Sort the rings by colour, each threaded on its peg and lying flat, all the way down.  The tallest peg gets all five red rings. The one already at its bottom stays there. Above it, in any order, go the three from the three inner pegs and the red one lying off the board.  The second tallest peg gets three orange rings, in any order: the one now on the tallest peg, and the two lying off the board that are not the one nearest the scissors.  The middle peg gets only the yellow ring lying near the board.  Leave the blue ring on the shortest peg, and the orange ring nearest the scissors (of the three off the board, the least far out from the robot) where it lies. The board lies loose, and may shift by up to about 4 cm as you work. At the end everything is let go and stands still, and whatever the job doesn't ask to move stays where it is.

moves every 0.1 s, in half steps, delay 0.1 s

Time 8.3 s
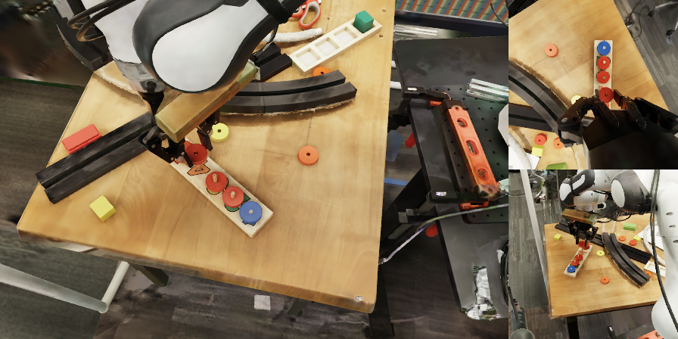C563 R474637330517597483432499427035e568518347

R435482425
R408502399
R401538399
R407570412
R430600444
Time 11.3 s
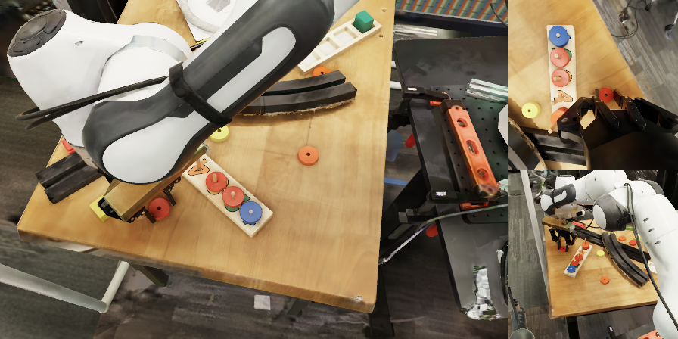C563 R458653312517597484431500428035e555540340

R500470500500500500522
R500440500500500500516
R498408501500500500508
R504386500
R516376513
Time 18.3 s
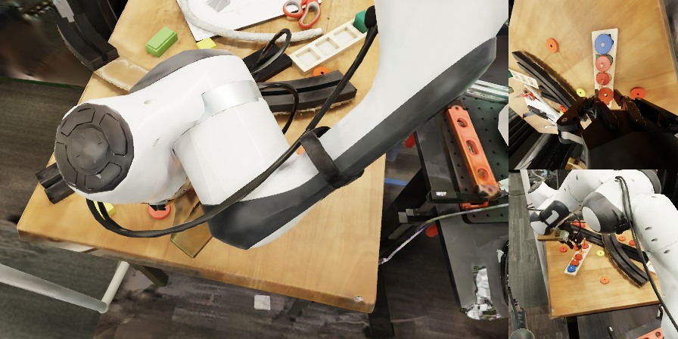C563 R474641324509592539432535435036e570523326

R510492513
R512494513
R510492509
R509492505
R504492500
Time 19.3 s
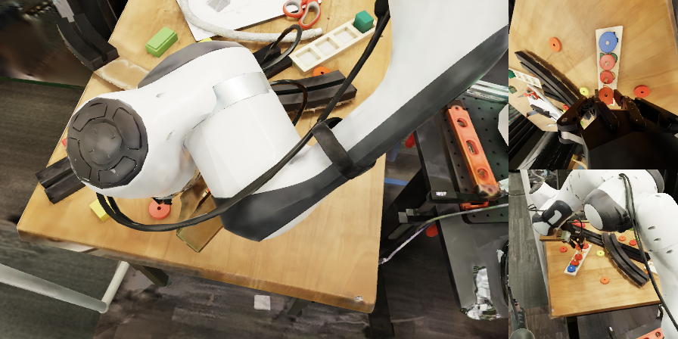C563 R475640326508591541431534436036e571521327

R497504497
R497502499
R496502500
R496502500
R496502500
R496502500
R496502500
R496502500
R496502500
R496502500
R490502497501496497490
R484504498502494495490
R486504497502494495490
R491504499501494493490
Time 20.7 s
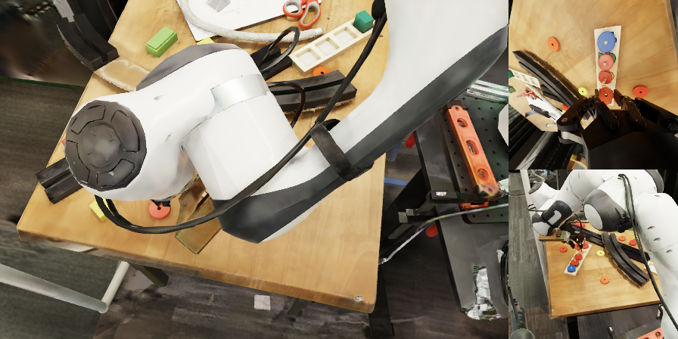C563 R474640326507591540431534436036e571522327

R499500503501494493490
R501498504501496493490
R503494503501496493490
R503494503501496493490
R503496501500496496490
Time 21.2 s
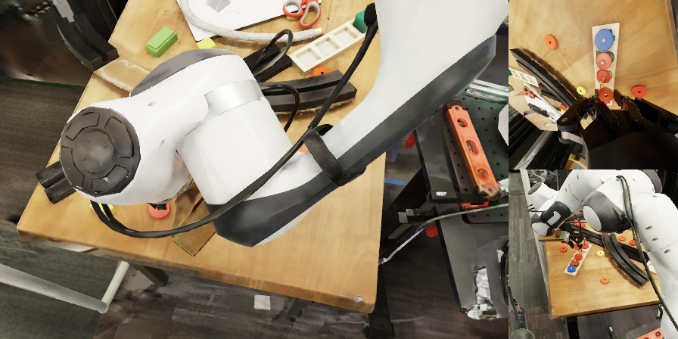C563 R473641326508591541432535435036e570523326

hold
hold
hold
hold
hold
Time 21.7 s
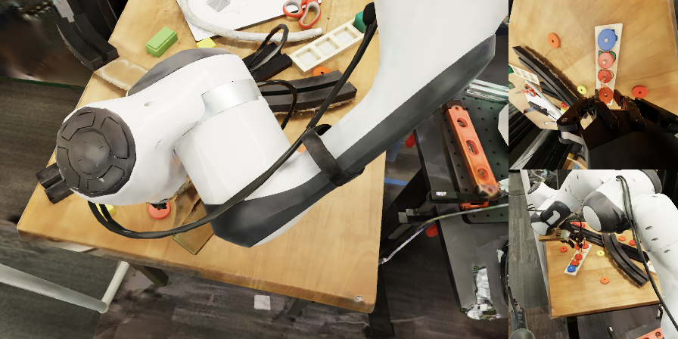C563 R473641326508591542434536434036e570523326

hold
R501500504500502500490
R501498508
R500498515500504500490
R497498520500506500490
R498498522
R498498522
R499500518498504501490
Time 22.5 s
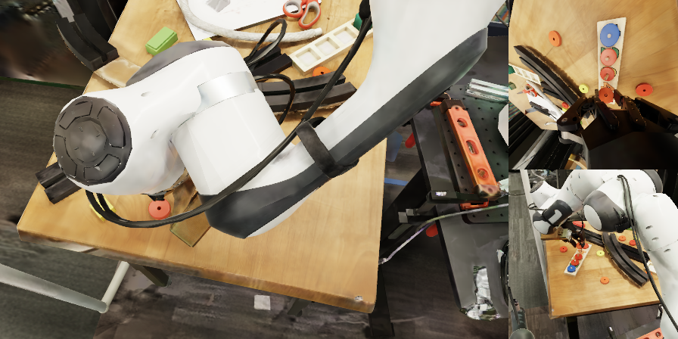C563 R473641329509590542433537435036e569523327

R500500515
R499504509
R500506504
R501510497
R501512493
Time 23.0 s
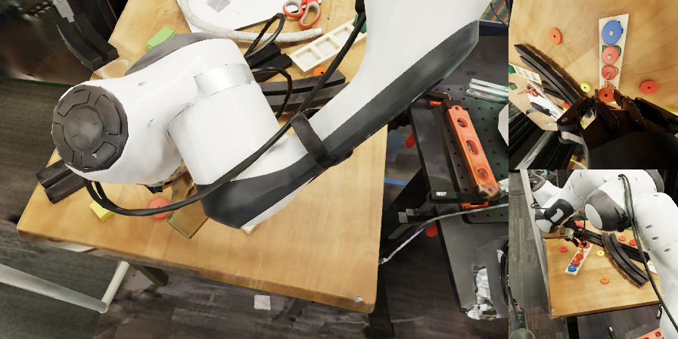C563 R473641331510590541432537436036e569523328

R501510493
R500508494
R500506494
R500506494
R500506494
R500506494
R500506494
R500506494
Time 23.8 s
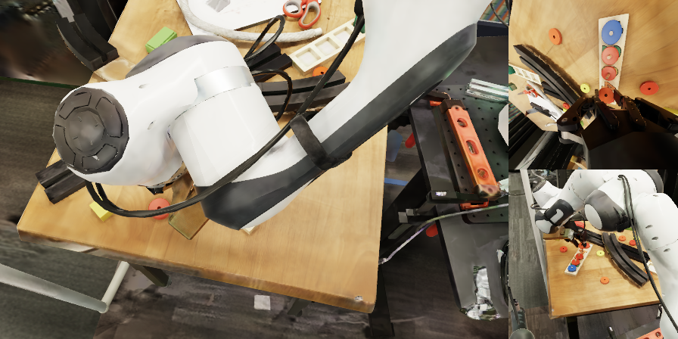C563 R473641331510590541432537436036e569523328

R500506496
R500506496
R502506499
R503506501
R503506501
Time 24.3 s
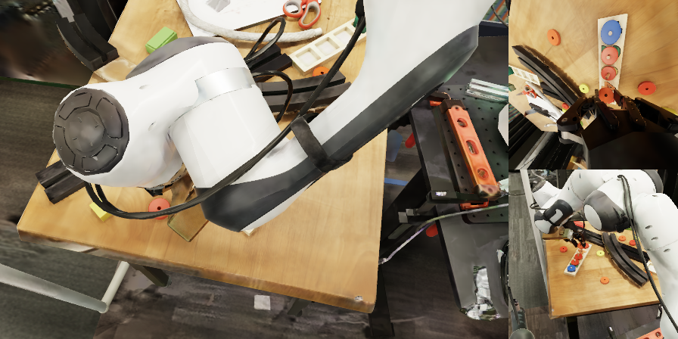C563 R473642330510591541432536436036e569523328

R503506501
R503504501490500497490
R504502500481500497490
R506502500468498496490
R510500498457498494490
R513502499449498492490
R516502498447498491490
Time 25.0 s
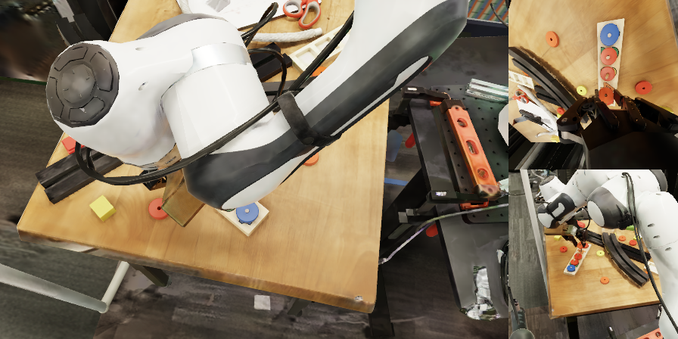C563 R472642330512595527432528432036e569522332

R518504497445498492490
R522504496448496493490
R522512496450496494490
R522514496455496494490
R516514496470496495490
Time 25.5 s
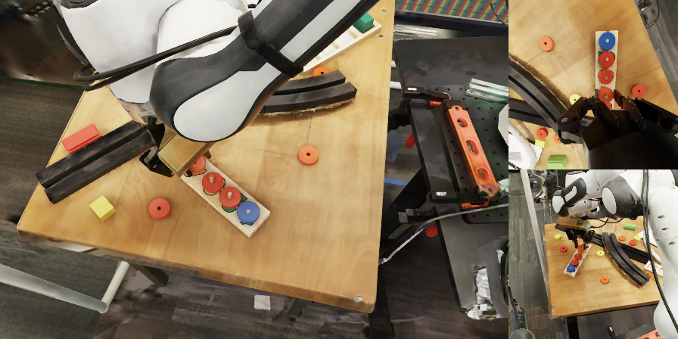C563 R473645330516598494433507426036e567521342

R511512496481496497490
R508510493493496499490
R504502490
R505500491
R504500494
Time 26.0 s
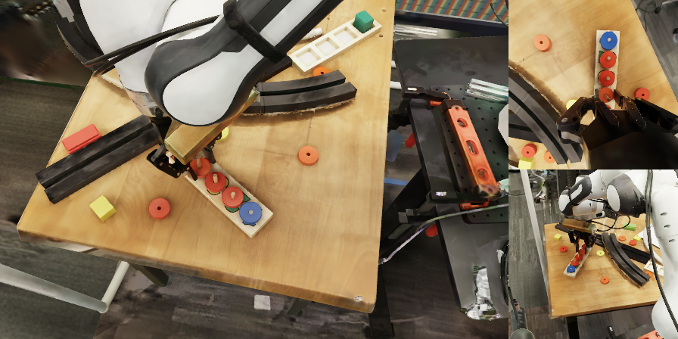C563 R475650330518597485433501426036e565523346

R503504497
R503510497
R503510497
R503510497
R503510497
R503510497
R503510497
R503510497
R503510497
R503510497
R503504497498498501522
R502496499498498501522
R513478488498500501522
R525458477497504499516
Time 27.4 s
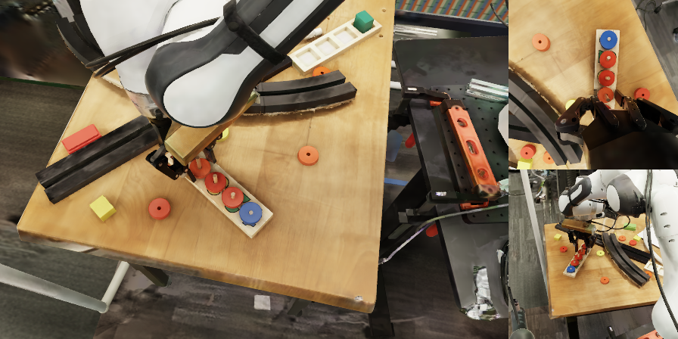C563 R475650330518597485433501426045e565523346

R539462463497506499508
R553470455500508500500
R549486465502506499500
R539500480
R527500493
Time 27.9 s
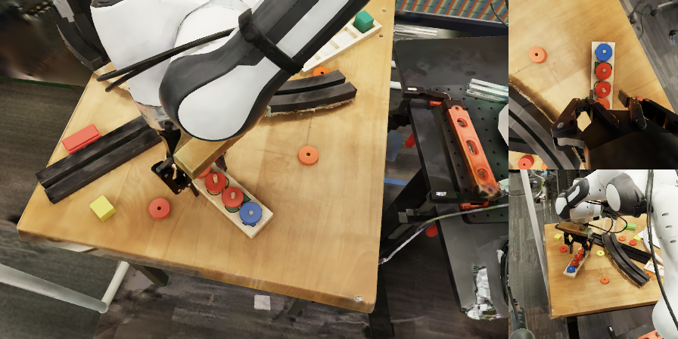C563 R478650323517597483432500427058e567521345

R518496501
R512488502
R512486502
R512486502
R512486502
R512486502
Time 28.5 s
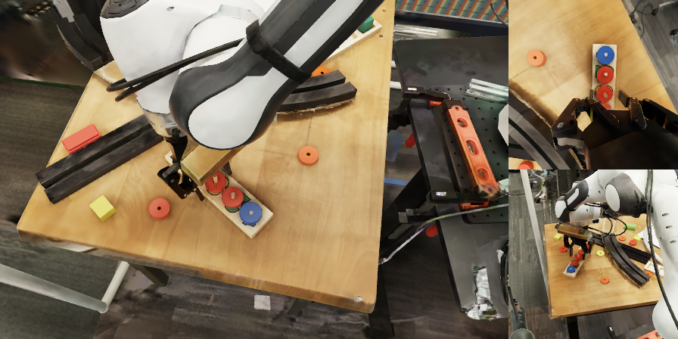C563 R480652323517597484431500427058e567520344

R509486501
R505486502
R503488501
R501494504
hold
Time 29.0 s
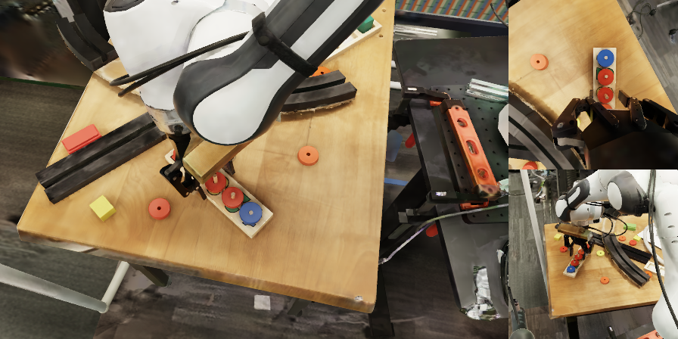C563 R481650323517597483430500428058e568519345

hold
R499504503
hold
hold
hold
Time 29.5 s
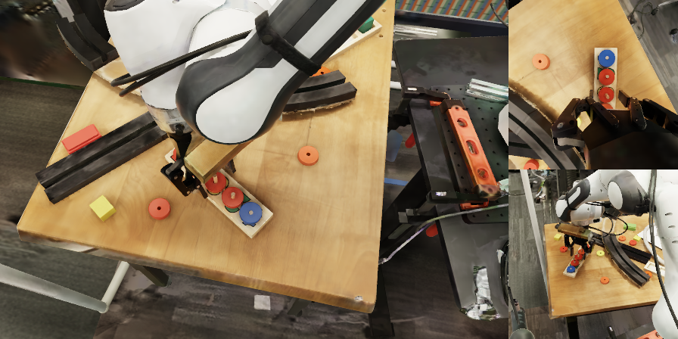C563 R482650323517597484431500428058e568518345

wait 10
R496500500
R496498500
R496498500
hold
hold
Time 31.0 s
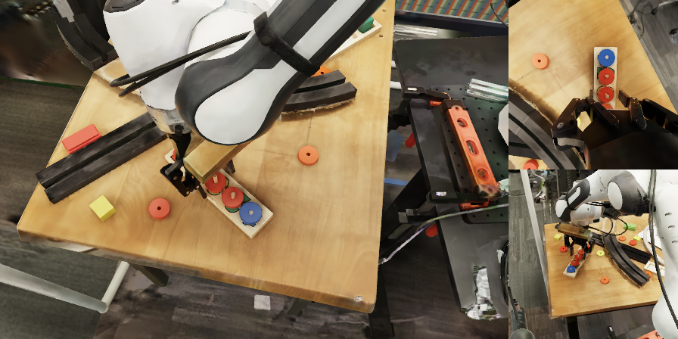C563 R481650323517597484431500428058e568519345

hold
R502500499500500500460
R502500499500500500460
R502498499500500500460
R502498499500500500460
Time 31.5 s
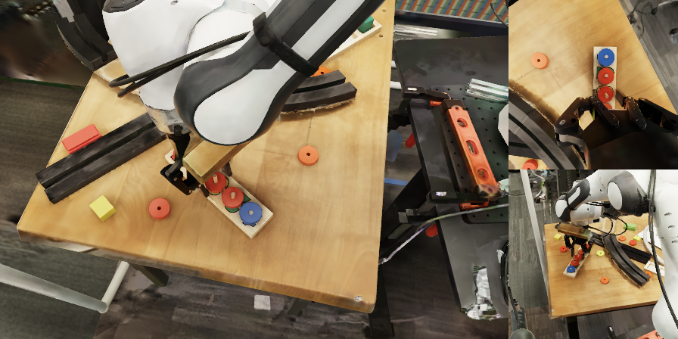C563 R481650323517597484431500428042e568519345

R502498499500500500462
R502498499500500500464
R506482500500500500464
R509464501500500500464
R509444501
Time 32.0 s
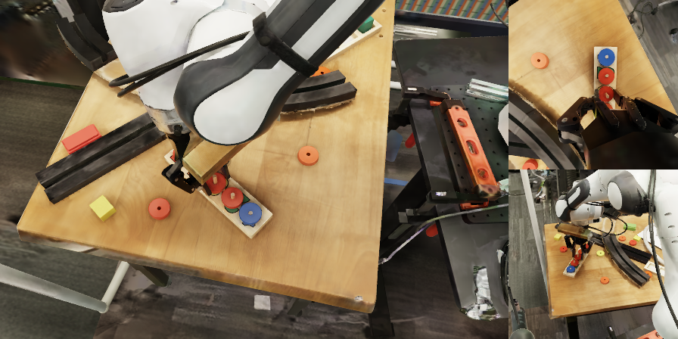C563 R481650323517597484431500428035e568519345

R507424501
R505414502
R506412504
R490430513518500501490
R474448521536500503490
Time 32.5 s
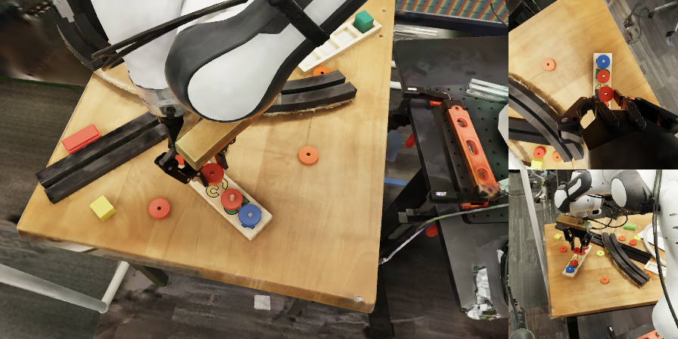C563 R481639323517597484431500428035e572515345

R457466522550498506490
R445478518559498507490
R435486515563496507490
R428494518563498507490
R439516520557498507490
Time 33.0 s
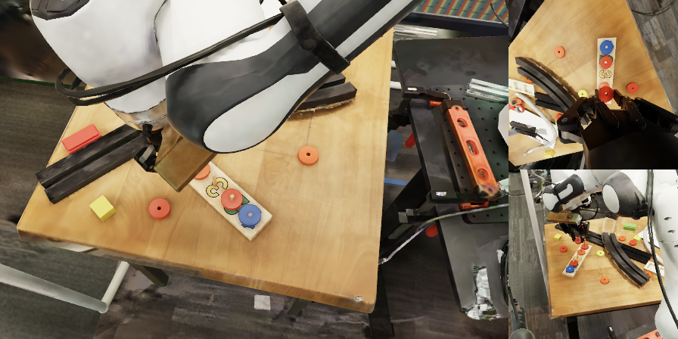C563 R474631327514598516431521431035e572516338

R454536520550498506490
R471546525534498504490
R484546530520498501490
R488530524509498501490
R488512518
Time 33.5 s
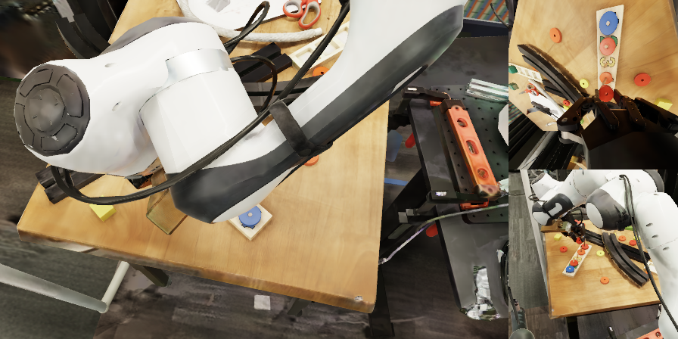C563 R469637331512591540431537438035e567525330

R488500507
R488496498
R490498496
R492500497
R494500496
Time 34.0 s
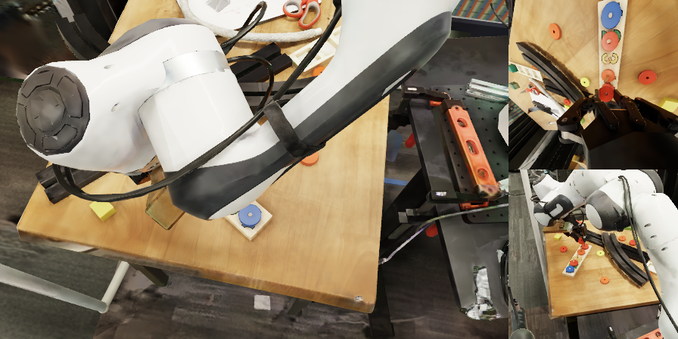C563 R468638333512590541430537439035e566526330

R495502498
R497502497
hold
hold
R501504502
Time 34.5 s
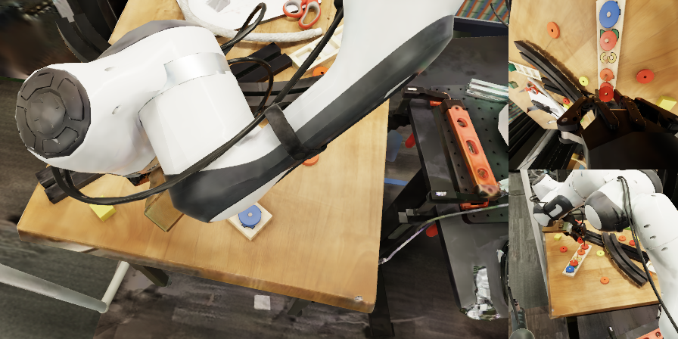C563 R467638332511590541431536438035e566526329

hold
hold
hold
hold
hold
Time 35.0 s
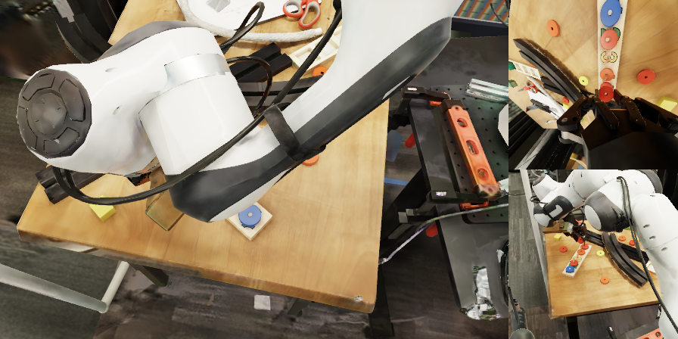C563 R467638333511590541431537437035e566526329

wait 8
R499498498
R495498498
R495498498
R495498498
R495498498
R496498500
R496498500
R496498500
R496498500
hold
hold
hold
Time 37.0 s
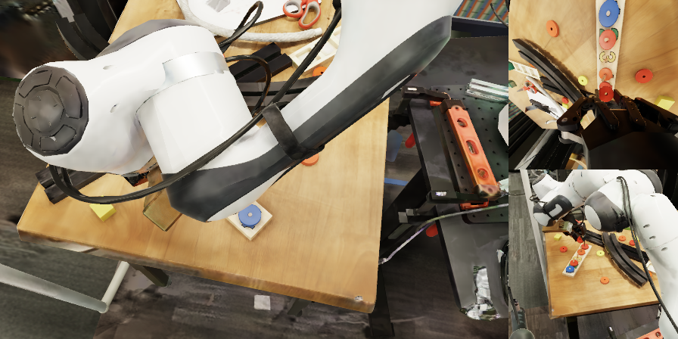C563 R467638332510591541431536437035e566526329

hold
hold
hold
hold
hold
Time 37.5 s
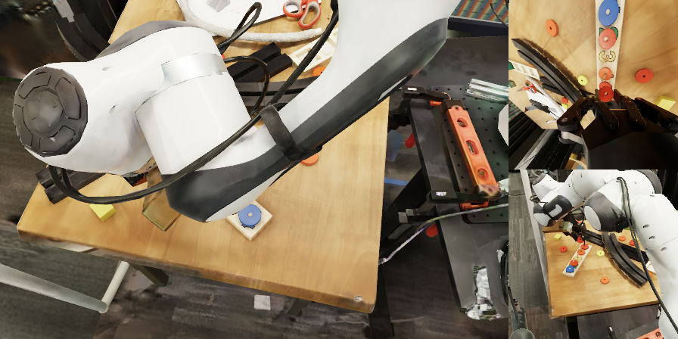C563 R466638332510591541431536437035e566527329

hold
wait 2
R501500504
R501500508
R500500515500502500490
R500500522
